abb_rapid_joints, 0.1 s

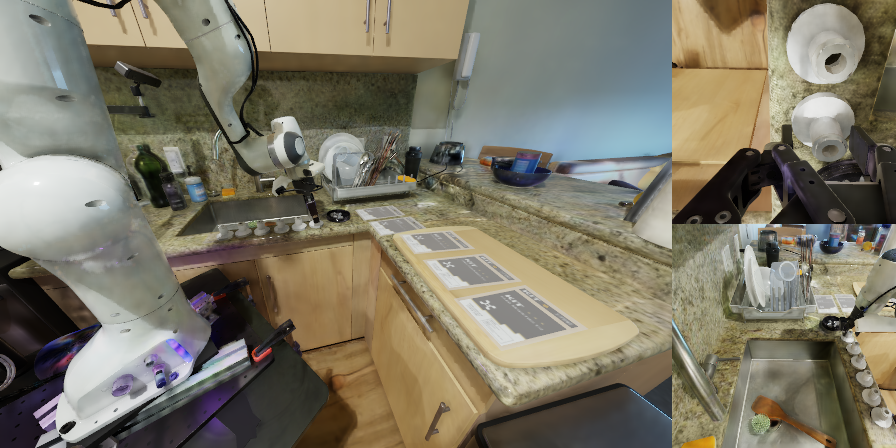R joints -3 7 13 -142 -27 156 68, 502 84 205, 18 -13 -97, 58 82 0, 48. Camera 41 -440 534, 66 60 -46, 66 -75 -2
MoveAbsJ [-2.7,7.1,13.1,-142.3,-27.2,155.8,68.2], vmax, fine, tool0;
g_MoveTo 47.5;

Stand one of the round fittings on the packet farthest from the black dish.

MoveAbsJ [-2.6,7.7,13.2,-141.6,-26.3,155.6,67.1], vmax, fine, tool0;
g_MoveTo 7.3;
